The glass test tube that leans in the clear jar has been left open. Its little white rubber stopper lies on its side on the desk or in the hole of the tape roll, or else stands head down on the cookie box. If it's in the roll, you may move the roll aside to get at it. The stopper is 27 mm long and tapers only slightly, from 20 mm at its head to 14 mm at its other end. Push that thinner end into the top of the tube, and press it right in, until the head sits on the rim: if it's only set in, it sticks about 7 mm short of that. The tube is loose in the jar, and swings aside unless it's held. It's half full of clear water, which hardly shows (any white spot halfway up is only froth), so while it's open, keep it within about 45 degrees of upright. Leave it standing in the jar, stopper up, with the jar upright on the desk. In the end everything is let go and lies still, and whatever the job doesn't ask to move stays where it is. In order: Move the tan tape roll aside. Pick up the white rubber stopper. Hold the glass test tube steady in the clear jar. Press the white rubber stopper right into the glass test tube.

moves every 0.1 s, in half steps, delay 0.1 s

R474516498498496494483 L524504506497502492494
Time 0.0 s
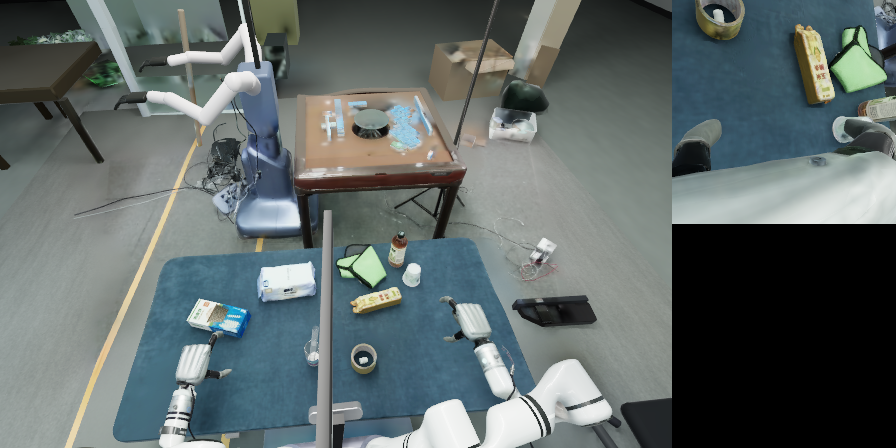C549 R584751367445576535498457590103e615678292 L406761344534580550471458586094e374696265

R448530498495490486482 L545506511491504483494
R430538497493488485493 L559508516489506479500
R458522499495494492500 L535504510493502487500
R456524497494494494492 L537506511493502487493
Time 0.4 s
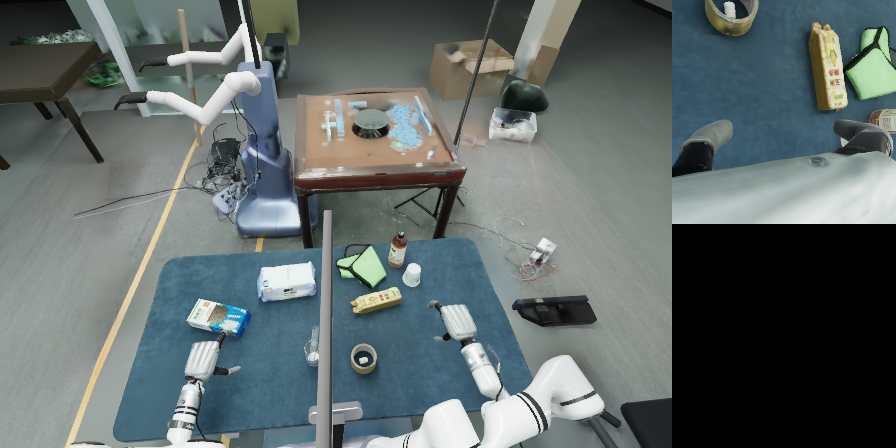C549 R575757366451582530489460591087e614680295 L414762346543579545470466589091e374697268

R450532499495490486491 L549508513491504483493
R430538495493488487500 L561508516489506479500
R458524497494494494500 L537504511493504485500
R456522497494492494492 L537504511493504485494
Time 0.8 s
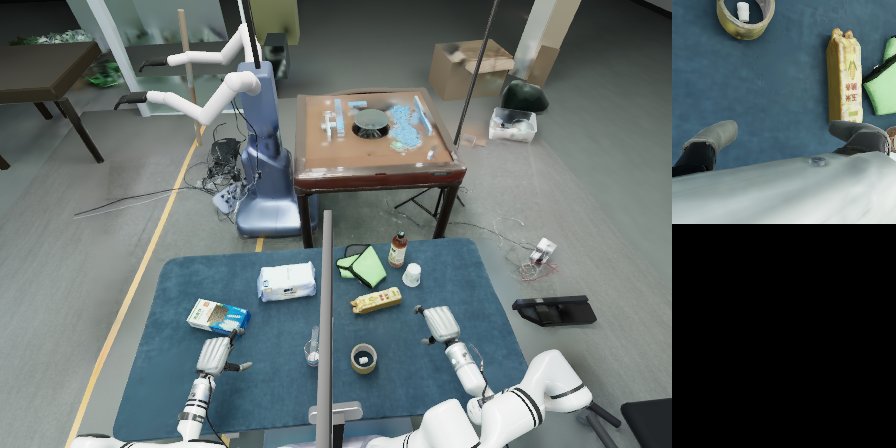C549 R565763366457587524480465591079e613685300 L423764349552576539469475591084e375698271

R448530500495490486492 L547508513491504483494
R428536497493488485500 L561508514489504479500
R454522499494494494500 L538504509493502485500
R456522497494494494491 L537504511493504485493
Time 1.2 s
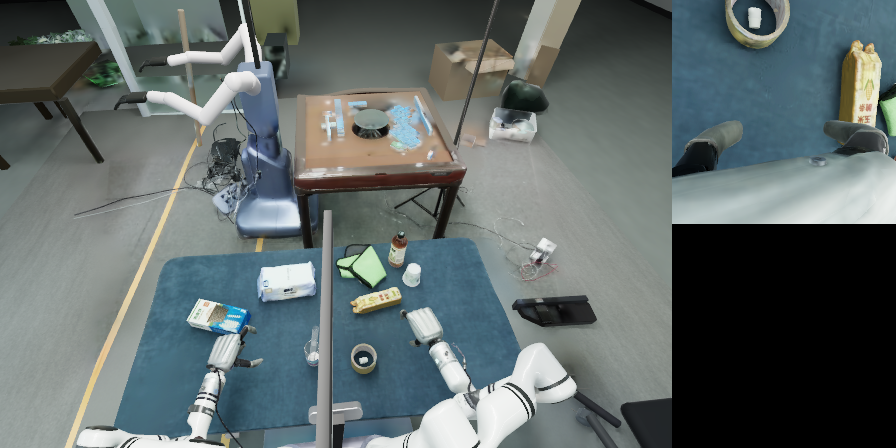C549 R555769365465592518471471591070e610689305 L432765351561572533468484593078e376700275

R450532499495490486491 L547506513491504483493
R428536497493488487500 L561508514489506481500
R454522499494494494500 L540504509493504485500
R454522497494494494491 L537504511495502486493
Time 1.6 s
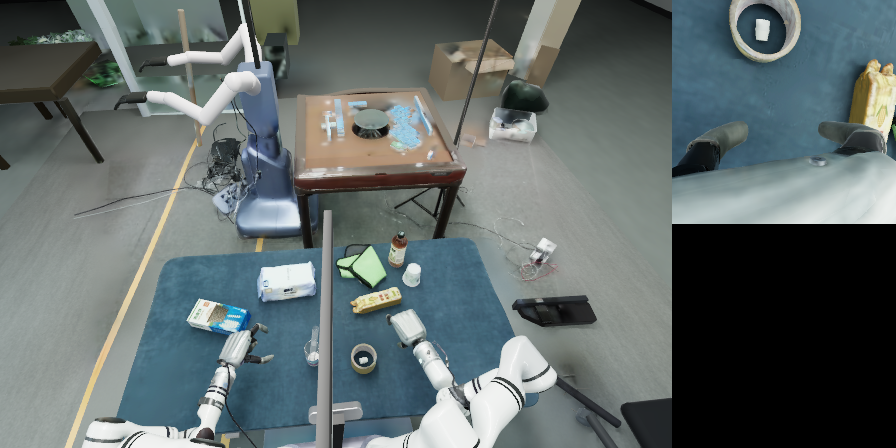C549 R545775365472595513463477590061e605695312 L441767353570566527470493595072e377702279

R448532498495490486491 L547508513491504483493
R430536497495488486500 L561508514489506479500
R458522501497494492500 L535504510493502487500
R458522499497494492492 L535506510493502487494
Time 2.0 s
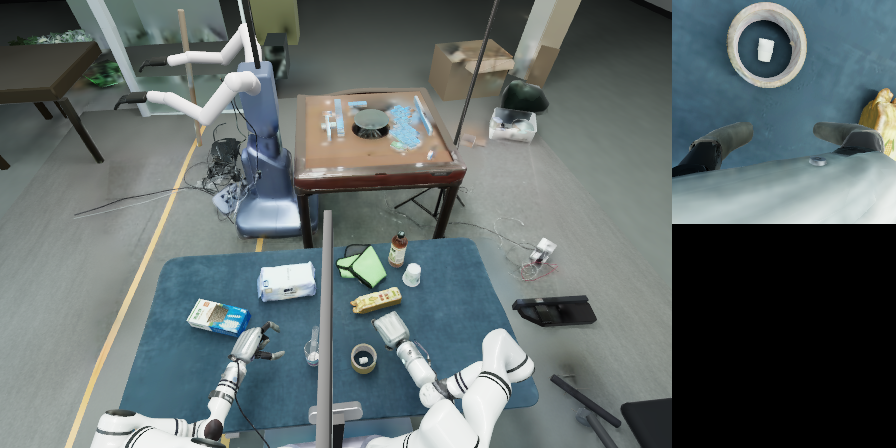C549 R535781364481598508455484588052e598700319 L450768356577559522472501596065e380706283

R450530501495490486492 L547506513491504483494
R434532498493488487500 L557508514491506481500
R456522501497494490500 L538506509493504487500
R464518500497496492491 L530504508495502490493
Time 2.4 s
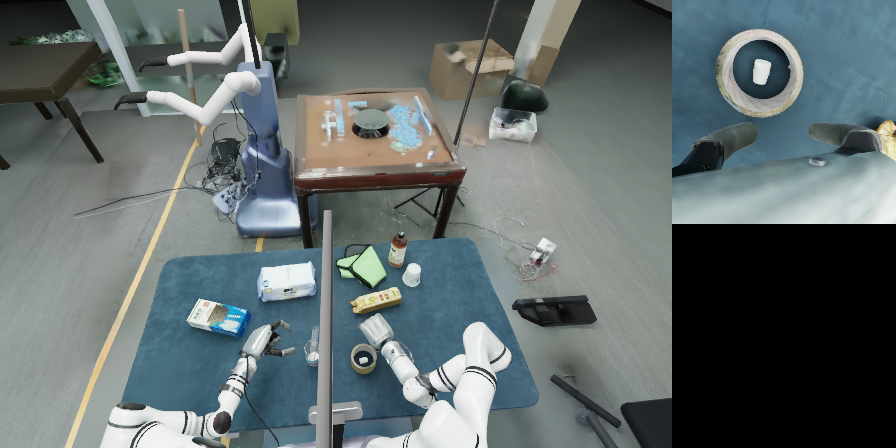C549 R526786364490599504448491585044e589704325 L458769358584552517475510596060e382709287

R470518500497496492491 L528504508495502490493
R468516500496494494500 L530504506495504490500
R474514500498496494500 L524504506497502492500
R480510501498496496500 L520502505496502494500
